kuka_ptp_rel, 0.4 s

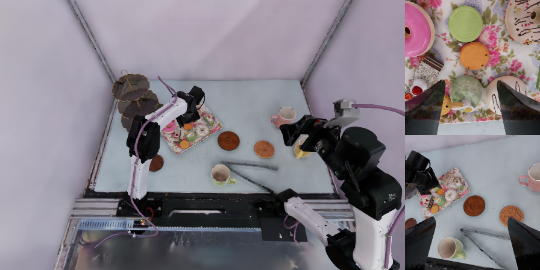R joints 25 42 93 -66 11 22, 156 -258 428, 94 20 -26, 12 -94 -31, 84. L joints -30 124 103 -56 -24 -56, 415 113 71, 39 24 -89, 49 -87 -2, 60. Camera -176 9 951, 51 2 -86, 1 -100 -2

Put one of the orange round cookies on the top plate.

L: PTP_REL {A1 0.01, A2 -0.16, A3 -0.31, A4 0.35, A5 0.01, A6 0.03}
L: GRIP(59.8)
